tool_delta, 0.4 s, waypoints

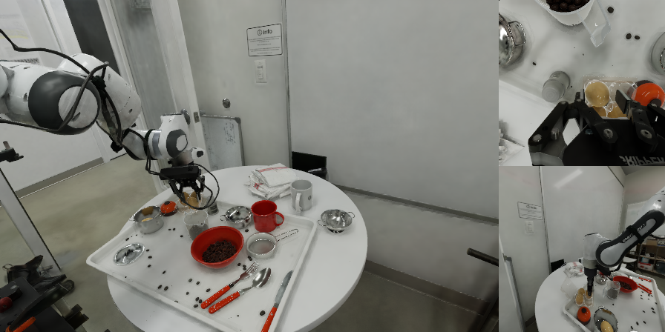R -293 539 850, -1 100 -3, -100 -1 2, 53. Camera 610, -5 44 90, 99 11 0

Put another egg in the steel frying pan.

R494498512501497500499
